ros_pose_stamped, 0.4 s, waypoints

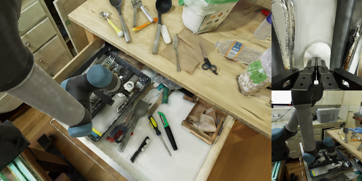R 494 -152 -158, 35 1 -93, -4 100 -1, 1. Camera 232 -451 612, 35 29 -89, 64 -76 1
pose: {position: {x: 0.4942, y: -0.1524, z: -0.1578}, orientation: {x: -0.021, y: 0.983, z: 0.001, w: 0.180}}
gripper: {position: 0.0014}

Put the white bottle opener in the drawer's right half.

pose: {position: {x: 0.4147, y: -0.1534, z: -0.1614}, orientation: {x: -0.034, y: 0.993, z: 0.004, w: 0.111}}
gripper: {position: 0.0000}
